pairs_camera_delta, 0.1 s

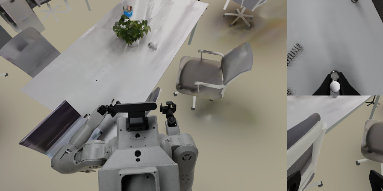R 203 71 1329, -6 -65 76, 100 -8 1, 90. L -235 142 1386, 43 13 89, 60 69 -39, 12. Camera 1362, -2 -48 -88

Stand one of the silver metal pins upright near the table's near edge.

R: position x=-1 y=+2 z=+1 grip=-1 | L: position x=+17 y=-30 z=-4 rotation rx=+0.4 ry=+1.8 rz=+1.7 grip=-12
